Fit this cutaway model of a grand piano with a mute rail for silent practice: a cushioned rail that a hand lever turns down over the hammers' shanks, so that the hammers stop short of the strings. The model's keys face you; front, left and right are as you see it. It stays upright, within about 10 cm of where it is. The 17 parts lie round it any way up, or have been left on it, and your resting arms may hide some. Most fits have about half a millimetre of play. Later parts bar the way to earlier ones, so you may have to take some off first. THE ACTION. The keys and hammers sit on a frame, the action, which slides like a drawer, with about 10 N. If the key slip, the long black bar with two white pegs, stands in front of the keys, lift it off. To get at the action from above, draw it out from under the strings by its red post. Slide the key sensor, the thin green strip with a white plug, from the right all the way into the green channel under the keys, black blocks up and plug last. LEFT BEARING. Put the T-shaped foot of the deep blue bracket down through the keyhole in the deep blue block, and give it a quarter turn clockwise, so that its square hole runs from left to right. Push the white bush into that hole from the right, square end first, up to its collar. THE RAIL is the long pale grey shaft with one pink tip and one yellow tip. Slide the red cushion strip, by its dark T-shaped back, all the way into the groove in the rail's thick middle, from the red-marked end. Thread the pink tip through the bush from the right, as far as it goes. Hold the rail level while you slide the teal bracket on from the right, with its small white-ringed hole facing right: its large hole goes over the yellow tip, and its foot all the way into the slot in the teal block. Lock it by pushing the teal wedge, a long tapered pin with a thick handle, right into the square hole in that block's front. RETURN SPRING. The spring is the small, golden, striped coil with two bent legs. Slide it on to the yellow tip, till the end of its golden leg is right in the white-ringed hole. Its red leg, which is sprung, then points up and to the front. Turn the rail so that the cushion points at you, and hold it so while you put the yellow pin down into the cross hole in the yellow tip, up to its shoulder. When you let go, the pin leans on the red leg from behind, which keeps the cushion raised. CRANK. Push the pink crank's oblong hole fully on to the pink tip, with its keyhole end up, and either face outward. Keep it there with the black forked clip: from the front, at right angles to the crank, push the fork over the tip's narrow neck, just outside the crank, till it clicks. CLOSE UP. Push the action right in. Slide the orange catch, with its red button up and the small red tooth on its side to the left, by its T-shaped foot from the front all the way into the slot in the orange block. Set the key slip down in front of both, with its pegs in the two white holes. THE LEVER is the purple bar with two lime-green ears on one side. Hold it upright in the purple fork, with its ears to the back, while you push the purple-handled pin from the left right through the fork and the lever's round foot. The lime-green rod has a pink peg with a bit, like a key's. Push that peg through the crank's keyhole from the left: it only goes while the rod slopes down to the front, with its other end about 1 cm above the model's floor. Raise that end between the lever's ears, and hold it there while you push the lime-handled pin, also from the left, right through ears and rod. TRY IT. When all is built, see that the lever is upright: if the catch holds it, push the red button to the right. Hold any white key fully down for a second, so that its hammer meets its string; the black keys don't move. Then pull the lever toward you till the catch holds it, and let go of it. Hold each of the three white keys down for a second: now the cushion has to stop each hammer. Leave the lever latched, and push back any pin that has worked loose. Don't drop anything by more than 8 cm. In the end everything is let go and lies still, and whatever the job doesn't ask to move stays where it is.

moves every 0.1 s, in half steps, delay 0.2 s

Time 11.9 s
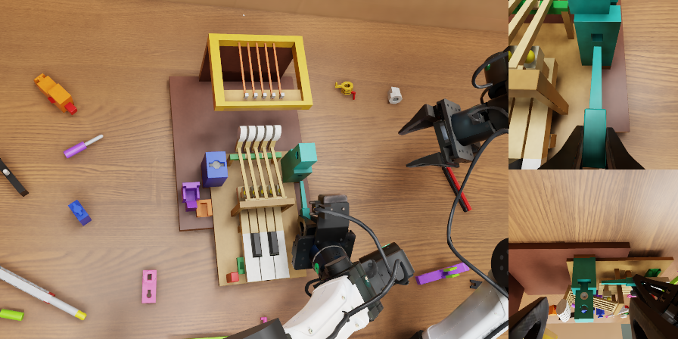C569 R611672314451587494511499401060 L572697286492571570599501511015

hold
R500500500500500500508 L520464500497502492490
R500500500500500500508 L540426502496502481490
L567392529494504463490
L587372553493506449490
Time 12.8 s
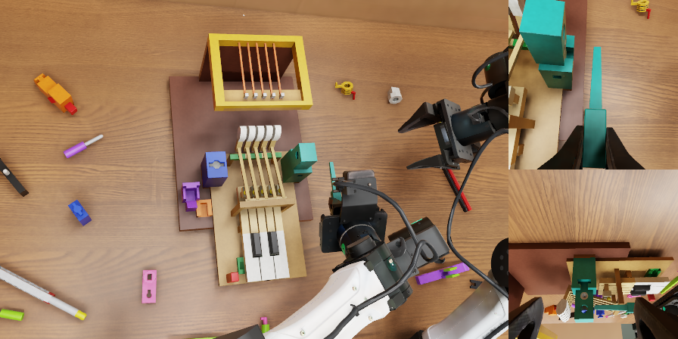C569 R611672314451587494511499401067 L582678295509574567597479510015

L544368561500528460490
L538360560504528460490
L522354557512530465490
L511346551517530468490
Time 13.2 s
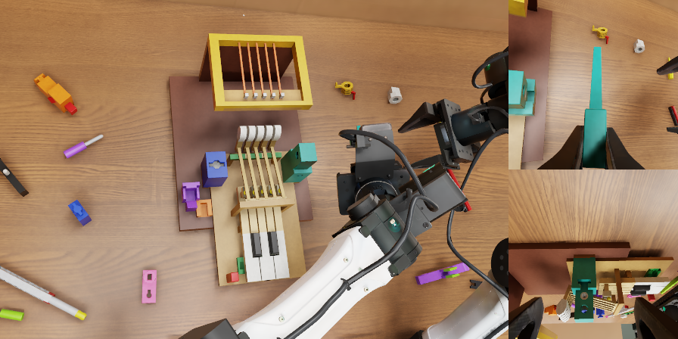C569 R611672314451587494511499401067 L587661306528571565592460504015

R460490498 L476358538526528487490
R420480494 L449360529534526500490
R380472494 L417410503538518526490
R360460495504502500500 L397462485535508548490
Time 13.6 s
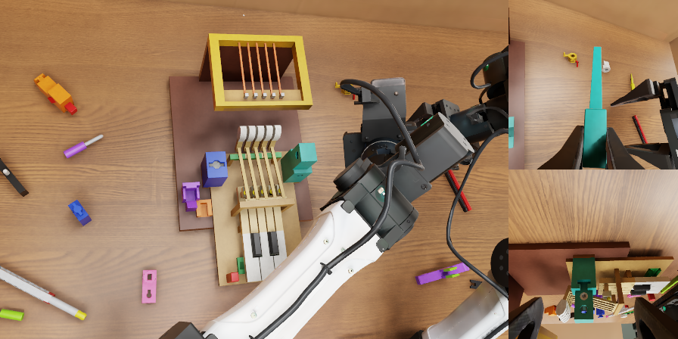C569 R609673314451587492511497401067 L585646313539564567588453494015

R358458493508506503500 L383520470529500565490
R365464488506510505500 L380550471524494575490
R395488485501512506500 L374554479521490573490
R423508486499512506500 L371544485519488566490
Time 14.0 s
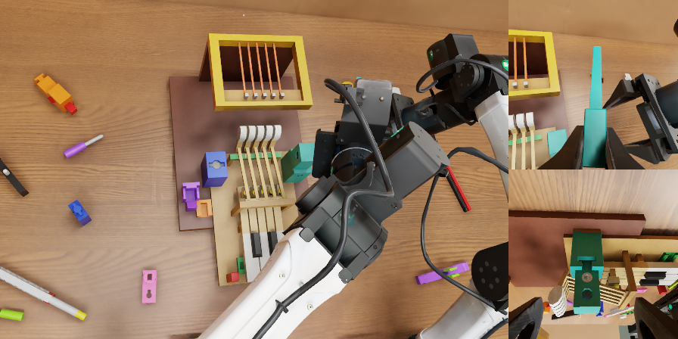C569 R587673314453588492515499401067 L568641309527561575596474486015

R453514487497510506500 L368534494514486556490
R467508487498508504500 L365530502511482547490
R477490492502504504500 L358532513506476537490
R483478492504502504500 L358534515503474530490
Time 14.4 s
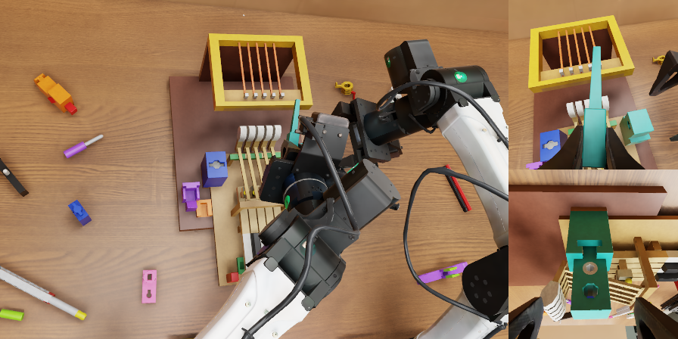C569 R575679313452588492511497401067 L545653304499560580599511493015

R488472497506502505500 L360536516502472520490
R488474497508500505500 L364536514501472514490
R488472497508500505500 L368544508497474510490
R488472495508500505500 L375554505493476507490
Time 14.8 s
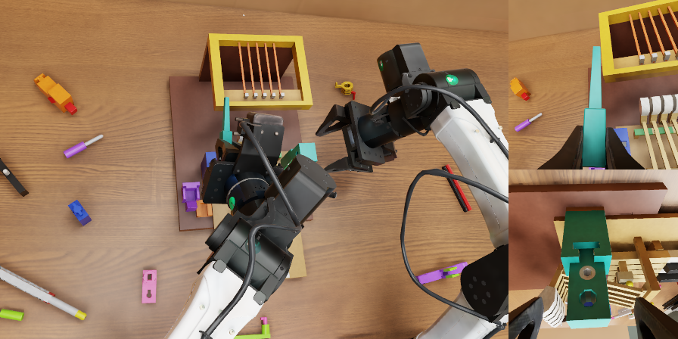C569 R574680313452588492510496401067 L525659306480559579597522508015

R490472497506500505500 L389574505490482501490
R492482499 L403588504488490495490
R496494500 L431610505485502486490
R498496502 L453622507484512480490
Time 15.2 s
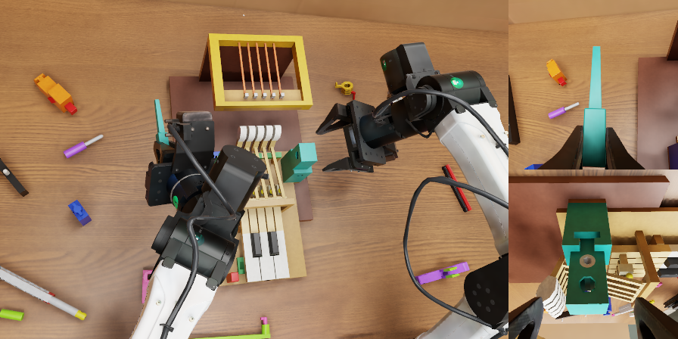C569 R573677312451587494510499400067 L503669307465559573594525525015

L475636505485524474490
L488652499483532472490
R500498504 L498650484483536470490
R500498504 L504640476485538470490
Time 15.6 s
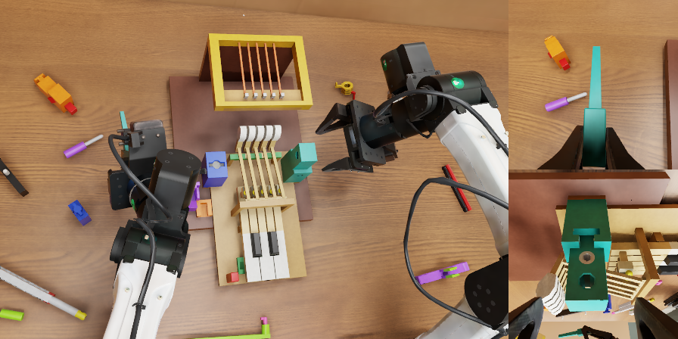C569 R573677312451587494510499400067 L491687308470564571595516526015

L514612479488534477490
L520590484490528483490
R500498504 L523562492495522489490
L516546498497516494490
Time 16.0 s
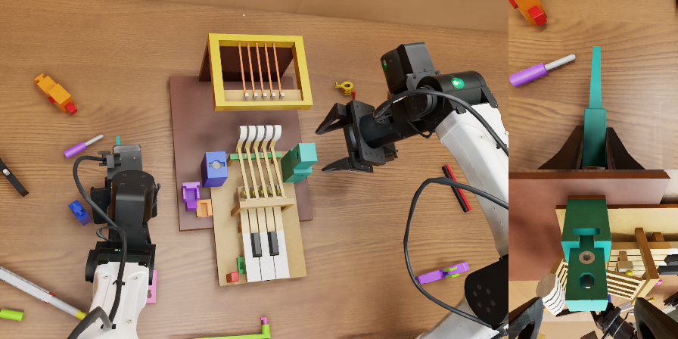C569 R573677312451587494510499400067 L488708305486570570599505516015

L510530497496512496490
L506520499496510496490
L506510501498508496490
L504508502498506496490
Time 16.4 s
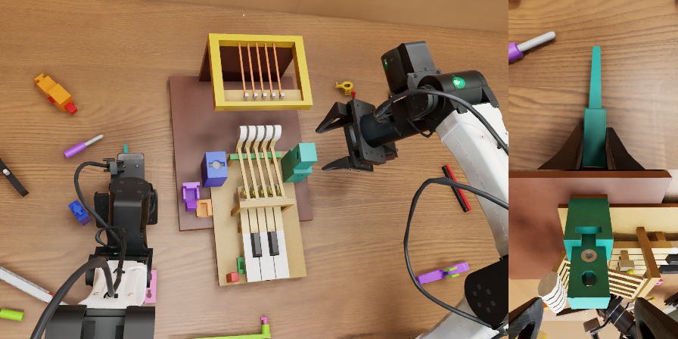C569 R573676313450587495510500400068 L490714304491571570599502510015

L504508502498506498490
L504508502498506498490
L504506502500506498490
L504502504
